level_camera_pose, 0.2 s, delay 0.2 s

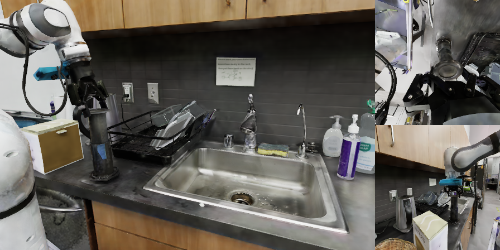R -290 162 713, 29 95 -11, 27 3 96, 85. Camera 386, 0 27 96, 100 2 0
R427541428529595489527503596085

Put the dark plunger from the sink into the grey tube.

R428550428529595489527503596044
